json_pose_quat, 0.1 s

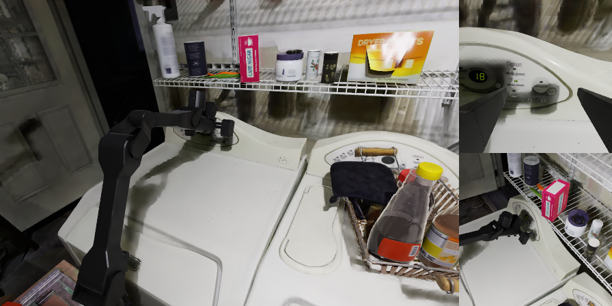R 623 80 135, 87 3 -49, 4 -100 1, 86. Camera -76 -383 507, 74 45 -51, 48 -87 -7
{"arm": {"position": [0.623, 0.080, 0.135], "rotation": [0.005, -0.863, -0.021, -0.505], "gripper": 0.086}}

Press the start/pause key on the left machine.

{"done": true}
